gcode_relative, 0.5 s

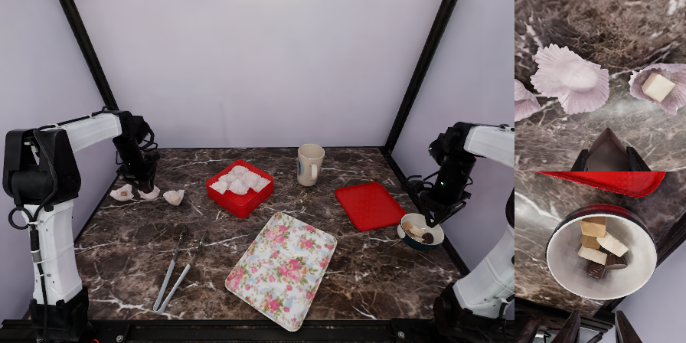R 246 -471 115, -17 -5 -98, 43 -90 -3, 31. L 408 372 89, 0 -2 -100, -14 -99 2, 32. Camera -171 -3 652, 76 1 -65, 0 -100 -1

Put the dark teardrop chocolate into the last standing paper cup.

T1 G91 G1 X0.0 Y0.0 Z0.0 A0.0 B0.0 C0.0 S30.7
T2 G91 G1 X5.6 Y10.7 Z-1.0 A0.2 B0.0 C1.8 S21.7
